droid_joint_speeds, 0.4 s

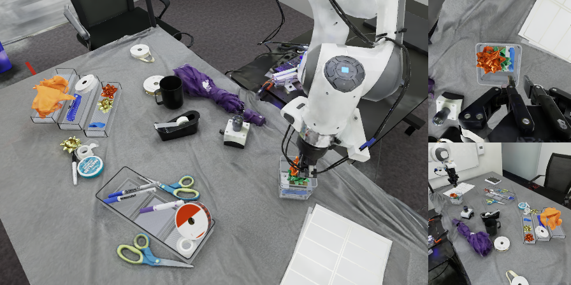R joints 9 12 23 -131 -8 137 82, 429 271 166, -7 -5 -100, 71 70 -9, 22. Camera 898 481 852, -40 -48 -78, -77 64 0

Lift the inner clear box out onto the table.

[-0.01, 0.00, 0.01, 0.00, -0.01, 0.00, 0.01, 0.75]
